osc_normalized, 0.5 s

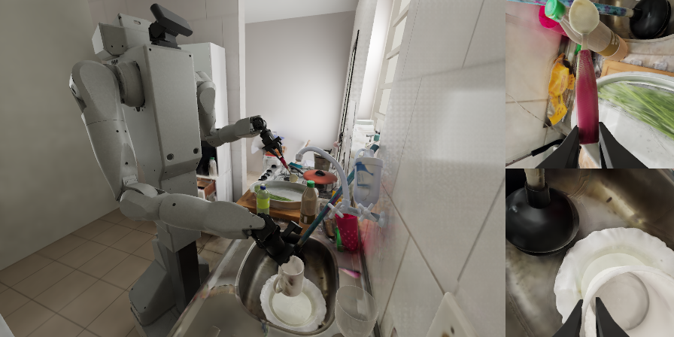R 610 62 64, 12 51 -85, 96 -28 -3, 10. L 366 390 305, 70 -5 -71, -64 -48 -60, 15. Base. Head 24 58. Camera 883 -434 601, -61 72 -34, 76 65 0

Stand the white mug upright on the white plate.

[0.021, -0.058, -0.135, -0.022, -0.006, -0.014, 1.00, 0.000, 0.000, 0.000, 0.000, 0.000, 0.000, 1.00, 0.000, 0.000, 0.000, 0.000, 0.000]
